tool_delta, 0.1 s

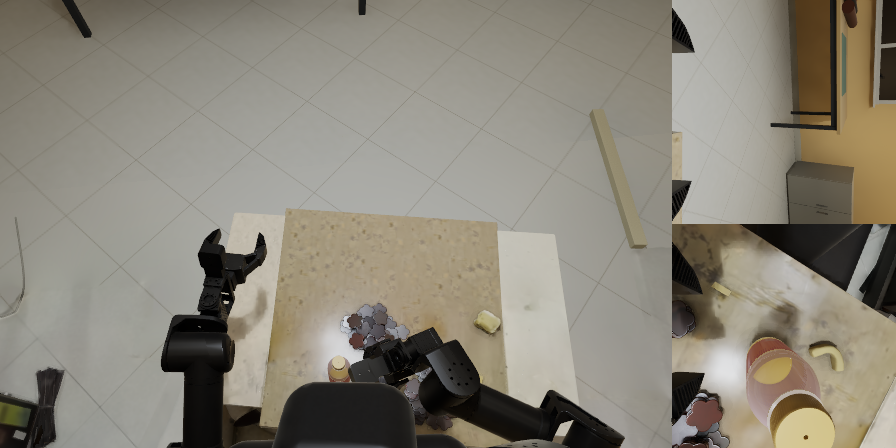R 67 1151 233, -30 95 -3, -39 -10 92, 63. L -250 1002 543, 12 25 96, 99 -1 -12, 94. Camera 1244, -2 87 49, 100 2 0

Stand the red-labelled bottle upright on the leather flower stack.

R517504487493511515511
